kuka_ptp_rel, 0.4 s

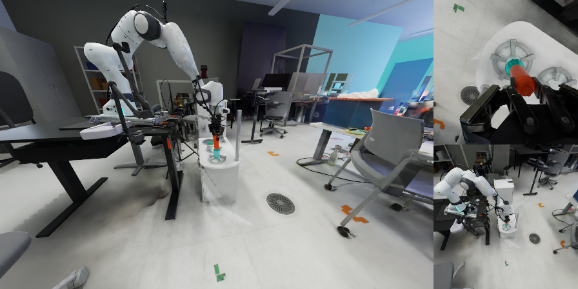R joints -16 57 1 -98 -5 155 -45, 616 -159 165, 0 0 -100, -55 83 0, 34. Camera 539 -938 453, 10 91 -39, 99 -10 0

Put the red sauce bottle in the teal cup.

PTP_REL {A1 -0.23, A2 0.45, A3 -0.05, A4 0.02, A5 -0.01, A6 0.43, A7 -0.25}
GRIP(0.0)
